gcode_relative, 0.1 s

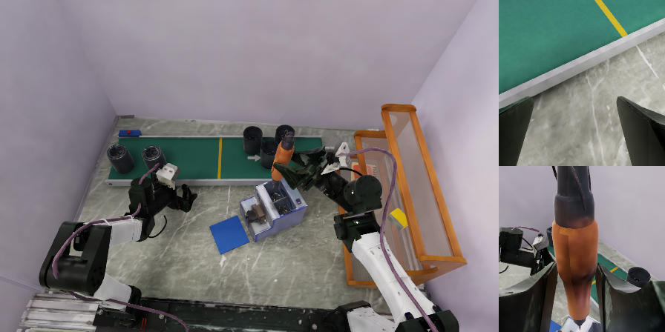R 327 -93 370, 52 82 25, 85 -53 -2, 38. L 385 216 68, 83 -43 -37, -42 -90 11, 89. Camera -101 -22 985, 54 2 -84, 6 -100 2

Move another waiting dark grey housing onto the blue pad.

T1 G91 G1 X0.0 Y0.0 Z0.0 A0.0 B0.0 C0.0 S20.4
T2 G91 G1 X-6.4 Y9.8 Z-0.2 A0.2 B-0.2 C2.8 S89.0
